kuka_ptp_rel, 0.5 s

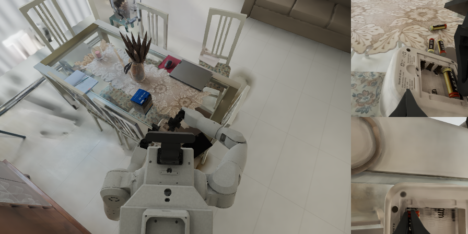R joints -53 -30 82 78 8 28 62, 514 31 53, -30 49 -82, 43 84 34, 3. L joints -17 14 -11 -106 5 17 13, 516 113 79, 84 -43 -34, -46 -89 0, 0. Camera -101 -11 1387, 48 0 -88, 3 -100 2

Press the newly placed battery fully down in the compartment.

R: PTP_REL {A1 0.27, A2 -1.49, A3 -0.09, A4 1.43, A5 0.00, A6 -0.20, A7 -0.58}
R: GRIP(3.7)
